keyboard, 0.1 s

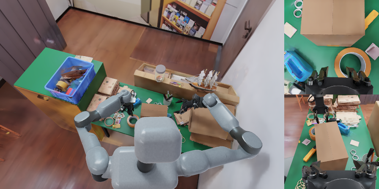R 270 1237 621, -64 74 18, 28 1 96, 89. L -72 1400 646, 21 98 -2, -8 0 -100, 49. Camera 1485, 1 86 51, 100 -1 0

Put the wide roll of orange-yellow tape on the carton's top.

R> d1 L> f2 s1
